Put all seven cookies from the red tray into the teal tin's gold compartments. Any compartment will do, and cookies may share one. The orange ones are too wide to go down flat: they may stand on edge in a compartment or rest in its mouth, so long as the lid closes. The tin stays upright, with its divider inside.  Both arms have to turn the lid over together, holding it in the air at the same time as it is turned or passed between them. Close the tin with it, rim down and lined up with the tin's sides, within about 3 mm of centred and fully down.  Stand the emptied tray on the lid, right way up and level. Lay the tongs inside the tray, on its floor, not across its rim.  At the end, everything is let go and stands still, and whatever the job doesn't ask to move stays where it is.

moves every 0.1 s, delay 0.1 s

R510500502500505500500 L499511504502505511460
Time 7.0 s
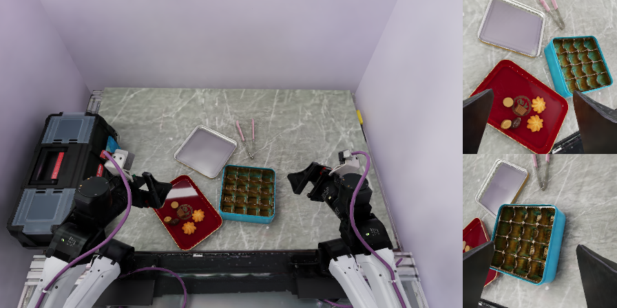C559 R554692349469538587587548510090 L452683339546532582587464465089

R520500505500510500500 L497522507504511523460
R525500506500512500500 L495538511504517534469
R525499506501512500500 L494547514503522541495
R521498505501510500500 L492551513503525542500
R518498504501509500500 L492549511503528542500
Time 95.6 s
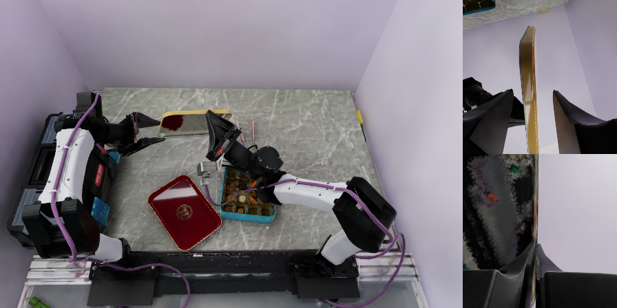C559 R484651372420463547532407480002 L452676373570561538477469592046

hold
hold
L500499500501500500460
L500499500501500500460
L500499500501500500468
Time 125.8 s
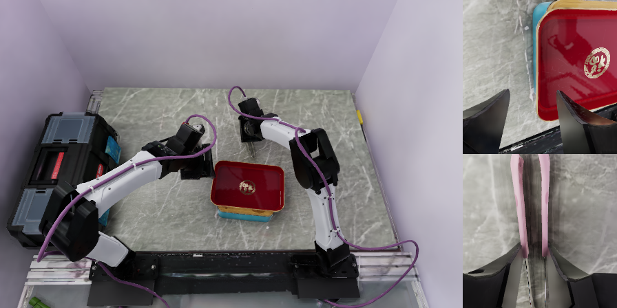C559 R520743415491583556599501515025 L482713359537583541592462493056

R501501499500500500478 L481496500501496499512
R501501499500500500483 L481499499500496500500
R504491495497500499483 L480501498500496500500
R506481490495500498483 L480500498500496500500
R506459489495500497490 L485499500
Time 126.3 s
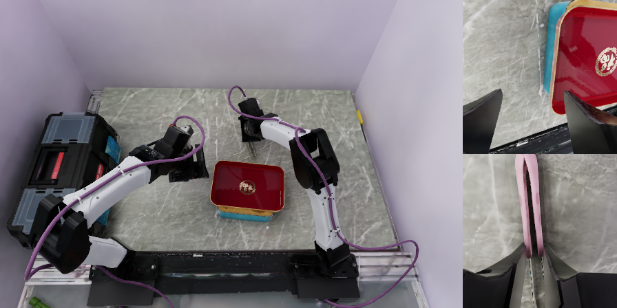C559 R520742415491583555599501515018 L475712357535583544592462498070

R506437489495499497490 L492498501
R502417491498496499490 L497500501
R498404491501492500490
R496417481502485501490
R495436471501479500490
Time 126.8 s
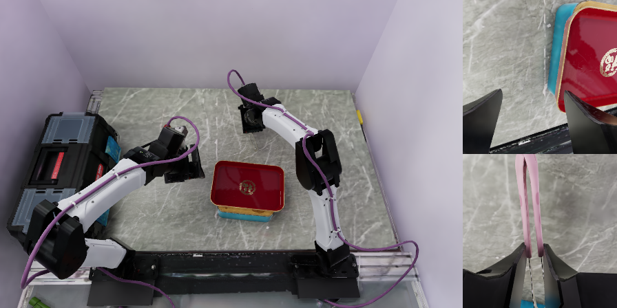C559 R519725415490585552598499519018 L473712357534582545592462500070

R495462459498474499490
R493479453496470497490
R491488440495462497490
R490487431495455497490
R490483422498449500490
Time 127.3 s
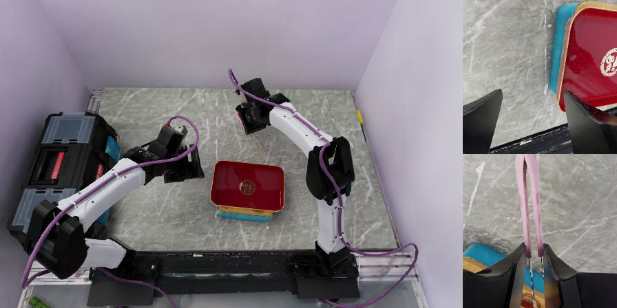C559 R517715402477586544587499549018 L472712357535582545592462499070

R490477420500446503490
R491479418503445506490
R492483419504446508490
R494493421505449509490
R494499426505452510490
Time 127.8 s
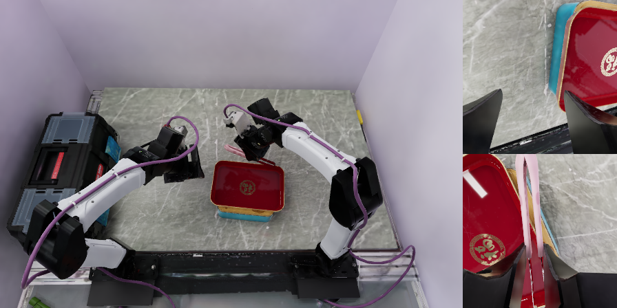C559 R517712373454586522544500590018 L472712357535582545592461499070

R494511446504465509490
R494519466503477508490
R494521483502488506490
R495520490501494504490
R494512494501496504490
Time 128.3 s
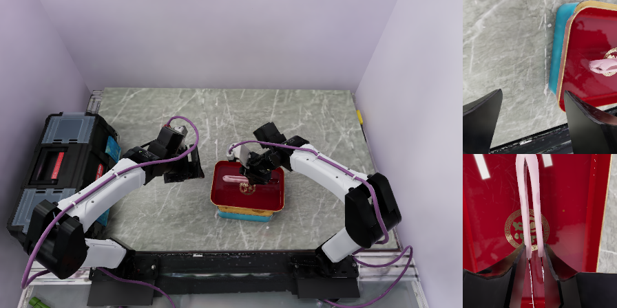C559 R518720357446584507513500599018 L472712357535582545592461499070

R494508495500497504490
R495507494499497503490
R496507492498498502490
R497506491497498502490
R498505490496498502490
